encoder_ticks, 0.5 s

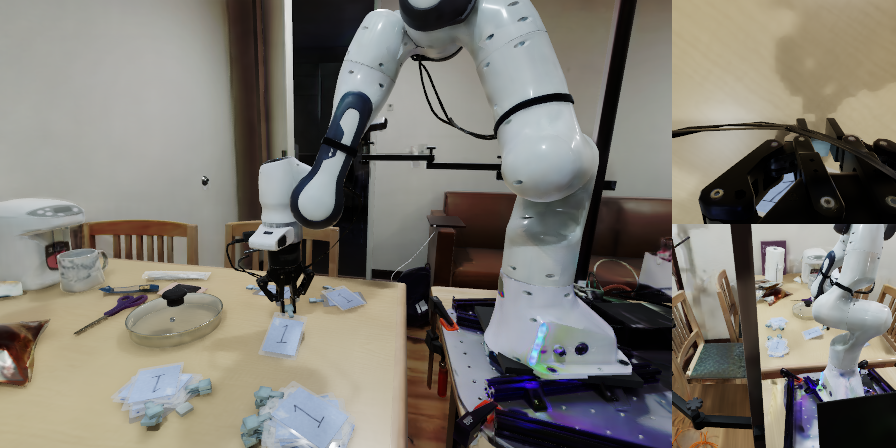R joints -33 26 19 -135 -25 157 -115, 483 -95 40, -3 -3 -100, -83 -55 4, 22. Camera 257 609 417, 16 -96 -23, -99 -16 1
1677,2339,2264,508,1769,3830,741,22

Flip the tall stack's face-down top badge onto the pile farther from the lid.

1538,2219,2314,403,1948,3841,704,0
